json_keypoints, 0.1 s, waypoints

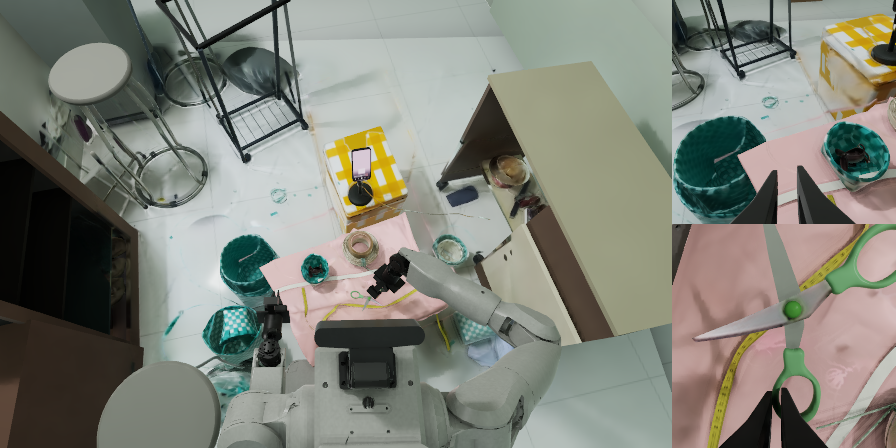R 413 -118 106, -23 25 -94, 74 67 -1, 6. L 372 252 242, 93 0 -36, -1 -100 -3, 12. Camera 54 50 1511, 41 0 -91, -3 -100 -1
{"right": {"points": [440.7, -148.3, 218.4, 403.1, -127.0, 105.6, 422.5, -109.6, 105.5]}, "left": {"points": [259.8, 251.9, 285.2, 371.7, 236.0, 241.8, 372.1, 267.6, 242.8]}}

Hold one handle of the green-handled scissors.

{"right": {"points": [441.2, -147.2, 228.5, 402.9, -123.1, 116.9, 417.3, -109.2, 116.7]}, "left": {"points": [259.3, 251.0, 283.9, 371.6, 235.1, 241.5, 371.9, 267.4, 242.5]}}
